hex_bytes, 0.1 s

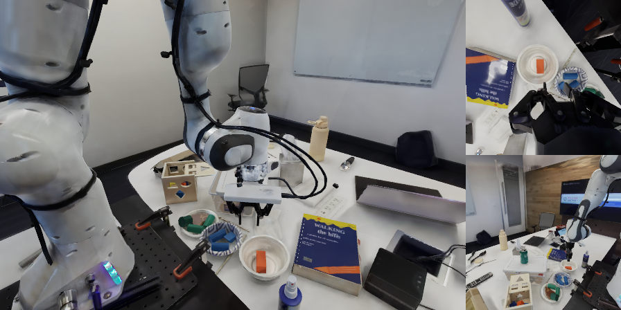R 37 485 520, -1 100 0, -99 -1 11, 48. Camera 646, -1 45 89, 100 2 0

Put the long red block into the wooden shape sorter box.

8287D581D7FD7FB7F8739
